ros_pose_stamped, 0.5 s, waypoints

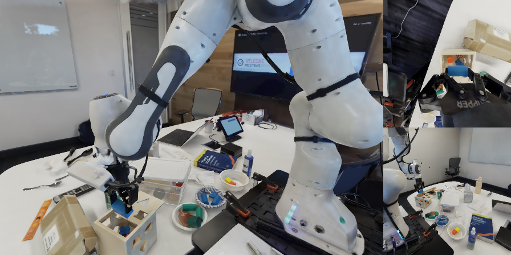R 386 410 201, -3 -2 -100, 95 31 -3, 60. Camera -93 579 633, 68 -65 -33, -68 -73 4
pose: {position: {x: 0.3858, y: 0.4100, z: 0.2011}, orientation: {x: -0.588, y: -0.809, z: 0.015, w: 0.008}}
gripper: {position: 0.0601}

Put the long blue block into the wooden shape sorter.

pose: {position: {x: 0.3821, y: 0.4226, z: 0.1462}, orientation: {x: -0.582, y: -0.812, z: 0.035, w: 0.029}}
gripper: {position: 0.0198}
